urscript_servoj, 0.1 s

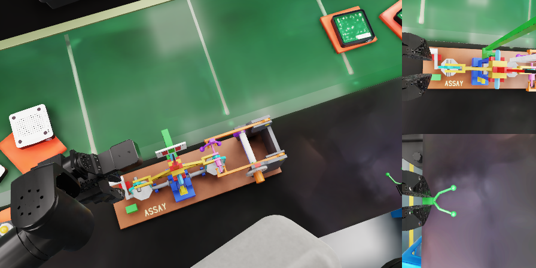R joints 61 -62 -47 -116 -82 73 -10, 156 -512 71, 1 -1 -100, 2 -100 1, 11. L joints -55 56 -66 -132 2 71 -70, 372 159 182, 0 -25 -97, -100 -2 0, 21. Camera 153 38 1142, 28 -9 -96, -32 -95 0
servoj([1.0680, -1.0856, -0.8137, -2.0162, -1.4263, 1.2802, -0.1803]) # right
rq_move(225) # right
servoj([-0.9668, 0.9827, -1.1456, -2.2968, 0.0334, 1.2435, -1.2140]) # left
rq_move(196) # left

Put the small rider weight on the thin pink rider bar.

servoj([1.0680, -1.0817, -0.8093, -2.0197, -1.4347, 1.2768, -0.1735]) # right
rq_move(255) # right
rq_move(194) # left
